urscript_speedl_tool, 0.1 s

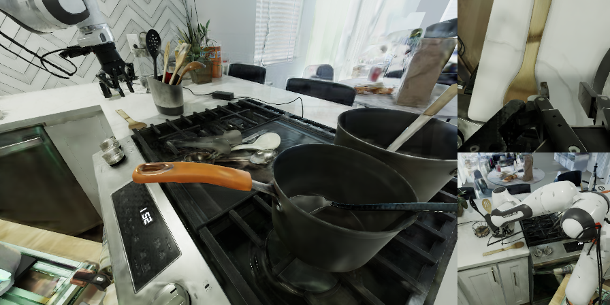R -408 190 735, 11 99 10, 56 -15 81, 37. Camera 311, -2 55 83, 100 3 0

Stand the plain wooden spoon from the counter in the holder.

speedl(in_tool([0.007, -0.020, 0.021, 0.12, 0.14, 0.27]), a=5)
rq_move(147)
